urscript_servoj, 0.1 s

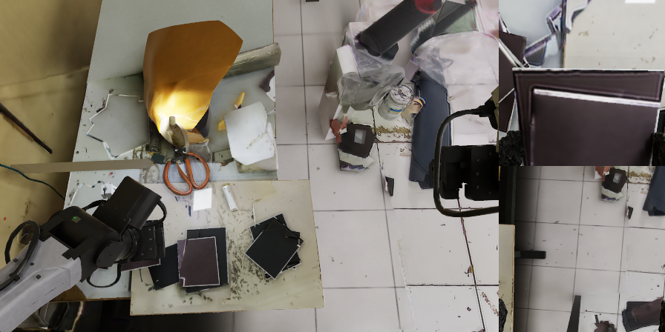R joints -13 77 98 -85 -7 -11, 271 -348 305, 46 3 -89, 1 -100 -2, 94. L joints -34 84 53 -51 -8 -39, 236 180 73, 20 3 -98, 9 -100 -2, 78. Camera 74 -30 799, 40 -2 -92, -4 -100 0
servoj([-0.2217, 1.3384, 1.7065, -1.4797, -0.1173, -0.1979]) # right
rq_move(0) # right
servoj([-0.5904, 1.4601, 0.9331, -0.8901, -0.1402, -0.6781]) # left
rq_move(43) # left

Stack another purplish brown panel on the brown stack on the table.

servoj([-0.4145, 1.3912, 0.8814, -0.8934, -0.0761, -0.4588]) # left
rq_move(74) # left
